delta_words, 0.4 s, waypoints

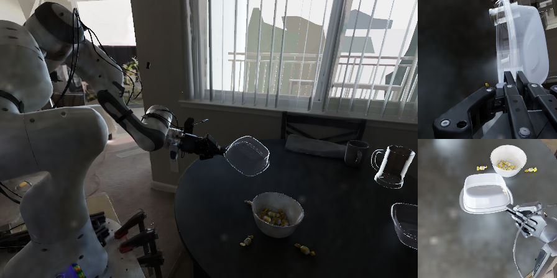R 55 433 837, 97 25 -6, 22 -93 -31, 6. Camera 585, 0 41 91, 100 0 0

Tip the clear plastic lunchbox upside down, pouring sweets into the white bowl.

R left 14 down 67 away 63 tipnear 14 ccw 4 tipleft 6 close 6
